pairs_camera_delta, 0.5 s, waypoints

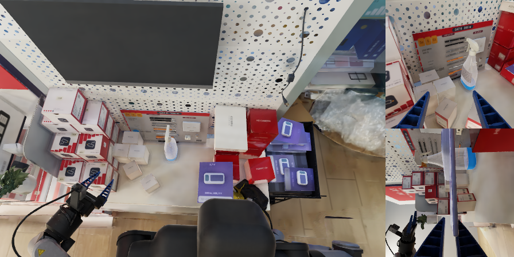R 102 331 1019, -79 -54 30, 4 44 90, 13. L -336 191 878, 46 -67 59, 88 43 -20, 59. Camera 1200, 0 -41 -91

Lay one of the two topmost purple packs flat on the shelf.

R: position x=-96 y=-7 z=+22 rotation rx=-4.8 ry=+1.4 rz=-14.8 grip=-13 | L: position x=+0 y=+0 z=+0 grip=+1
